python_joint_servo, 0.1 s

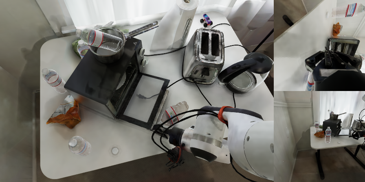R joints -1 19 4 -149 127 127 -81, 479 167 44, 56 68 -47, 29 37 88, 0. Camera 322 268 856, 40 -10 -91, -26 -97 0
arm.servo_j([-0.013, 0.328, 0.073, -2.594, 2.220, 2.222, -1.422])
arm.gripper.move(0.000)

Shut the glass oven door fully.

arm.servo_j([0.006, 0.213, 0.099, -2.609, 2.195, 2.289, -1.310])
